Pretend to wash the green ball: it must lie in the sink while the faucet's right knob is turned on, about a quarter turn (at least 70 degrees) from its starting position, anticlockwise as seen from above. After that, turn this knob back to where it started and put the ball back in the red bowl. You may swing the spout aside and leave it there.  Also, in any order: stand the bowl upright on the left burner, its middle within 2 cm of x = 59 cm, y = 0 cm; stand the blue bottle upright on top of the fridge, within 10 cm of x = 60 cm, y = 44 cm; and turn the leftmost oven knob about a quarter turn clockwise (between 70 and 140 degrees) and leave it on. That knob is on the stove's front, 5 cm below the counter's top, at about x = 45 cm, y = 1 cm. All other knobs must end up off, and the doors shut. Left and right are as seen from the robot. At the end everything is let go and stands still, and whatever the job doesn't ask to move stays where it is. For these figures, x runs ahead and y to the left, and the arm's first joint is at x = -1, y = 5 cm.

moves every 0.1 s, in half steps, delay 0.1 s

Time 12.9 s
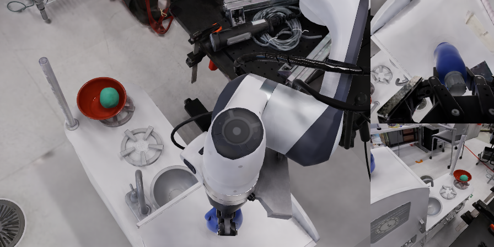C562 R522728319503600499499499400042e571619420

R486520504503506506490
R486508504503506506490
R486500504501506508490
R488496503501506508490
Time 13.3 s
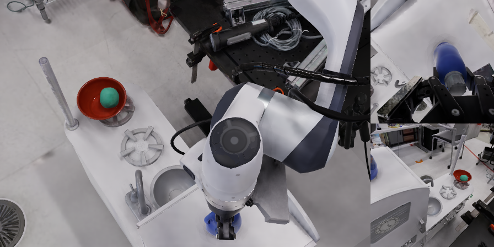C562 R522731319503600500499500400042e570620419

R489498505501506506490
R489498507503506506490
R491498507503504506539
R494498505500502504539
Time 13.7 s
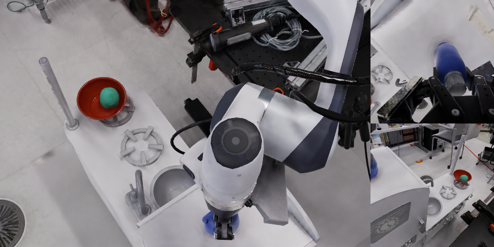C562 R520730319500600500497500400042e570620419

R498498502500502502539
R502498502500500500531
R504500504500500498521
R504498504500500498512
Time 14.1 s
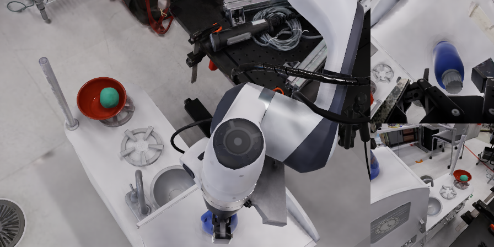C562 R520730319499600500496500400079e570620419

R502498504
R502498504
R502498504
R504498504
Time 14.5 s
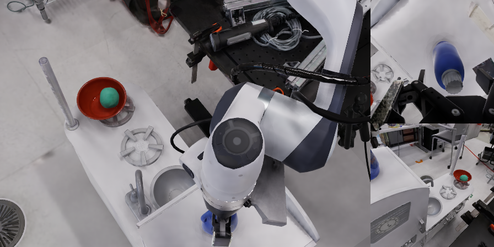C562 R520730319500600500496500400081e570620419

R504498504
R504498504
R502498504
R502500504
R502500504
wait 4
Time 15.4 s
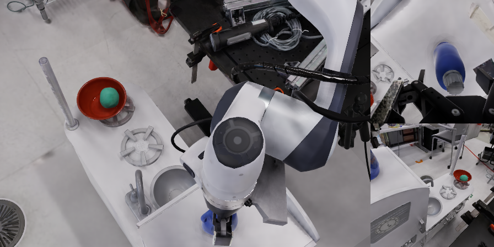C562 R520730319500600500496500400081e570620419

hold
R500486500500500500507
R500472500500500500507
R500438500500500500506
R502408502
R495400513
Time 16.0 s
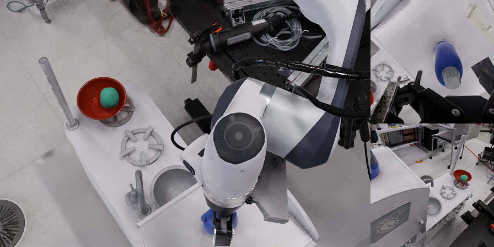C562 R520725319500600500496500400088e571618421

R490404519
R471440550
R454476576
R433510614
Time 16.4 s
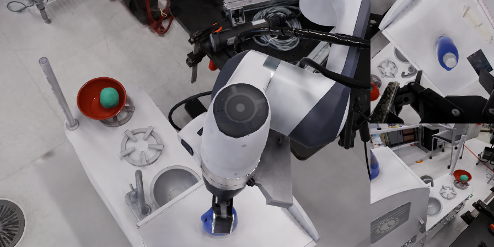C562 R517712324499600499495499400088e572612427

R420526642
R413536653
R415542657500494500500
R422554650500490502500
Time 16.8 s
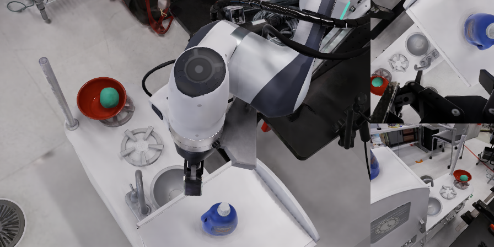C562 R503717345500600502495502400088e569607434

R428568641500488502500
R432586629502486504460
R433602620505484506460
R436618608509482507460
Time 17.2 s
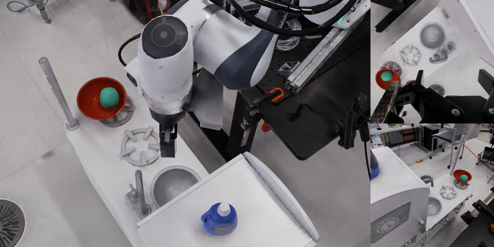C562 R493729367500600504498504400075e565606439

R433630600511480509460
R430642593513478511467
R425648587513476511477
R421652585513474511488
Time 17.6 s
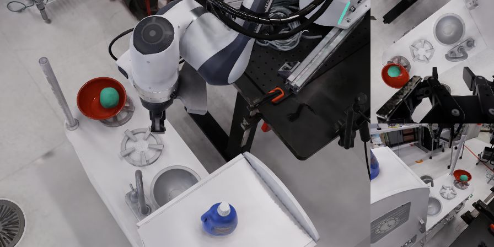C562 R486744382497600509504509400039e560609439

R417652586515474510500
R413652584517472510500
R409652583517470508500
R402652576519466508500
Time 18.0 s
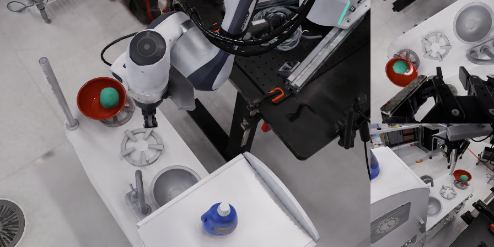C562 R477768399493598516515517403032e550621434

R396654572521464510500
R389658569525460509500
R387662565527458509500
R388658557529456509500
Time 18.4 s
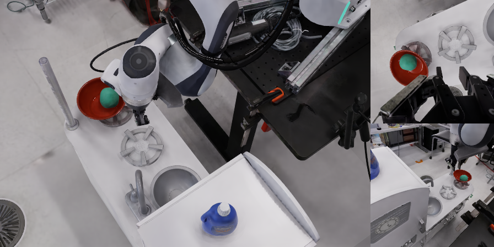C562 R468785411489596524526526407032e543634431

R387654553529456509500
R398634542525458507500
R407618533521462508500
R423588517515470506500
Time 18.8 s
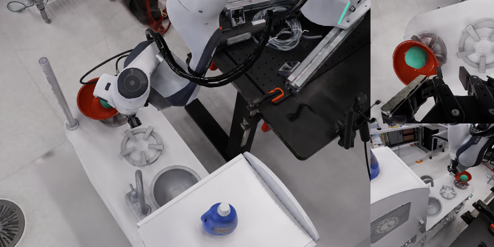C562 R457804422483593534540538417032e537654428

R436564507511476507500
R449542496507480505500
R461526490504484504500
R469516489504488504500
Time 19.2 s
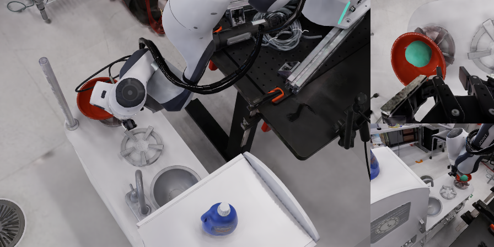C562 R452812425479591537546542422032e535664428

R475514493504488504500
R477512495504490502500
R479514496504490502500
R483514496504492502500
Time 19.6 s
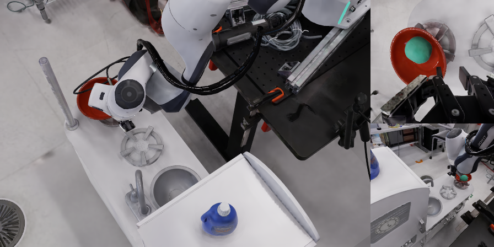C562 R450813424477590536548543423032e535666428

R488510497
R494506499
hold
hold
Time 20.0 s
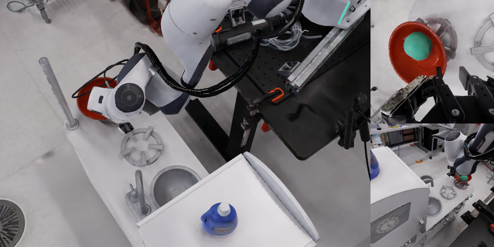C562 R448815424476590537549544425032e534669428

R502494502
R502494502
R504496502
R504496502
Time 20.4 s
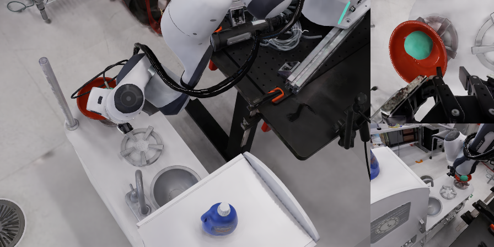C562 R448815424476590537549544425032e534670428

R504496500
R504496500
R504496500
R504496500
R501510506
R497524512
R490550521
R483574530
R479578529
R476574521
